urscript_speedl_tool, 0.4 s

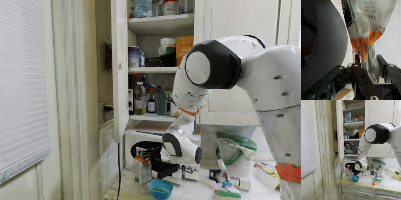R -37 378 853, -68 27 68, -72 -6 -69, 32. Camera 568, 0 11 99, 100 -1 0

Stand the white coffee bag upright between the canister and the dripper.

speedl(in_tool([0.001, -0.002, 0.000, 0.00, 0.00, 0.00]), a=5)
rq_move(255)
